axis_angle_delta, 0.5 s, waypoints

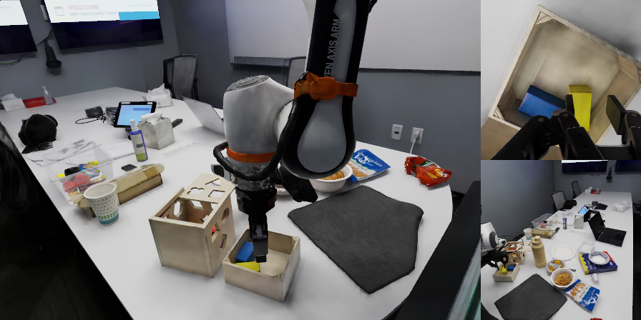R 392 245 79, -1 0 -100, -74 67 0, 39. Camera 68 550 495, 69 -59 -42, -68 -73 -9

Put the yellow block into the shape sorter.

position: 0.9 0.5 -0.2; rotation: 0.08 -0.03 -1.00 3.8; gripper: 3.9
